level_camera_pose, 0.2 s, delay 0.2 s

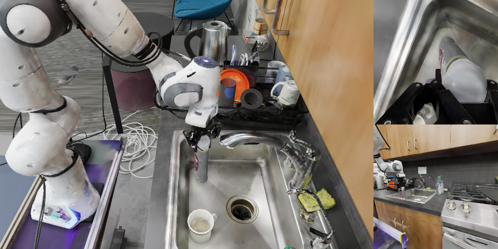R 54 735 689, 0 100 -1, 92 1 40, 50. Camera 794, 0 67 74, 100 0 0
R514684422500600499592501540050

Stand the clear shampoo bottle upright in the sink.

R515687423500600500592500540009
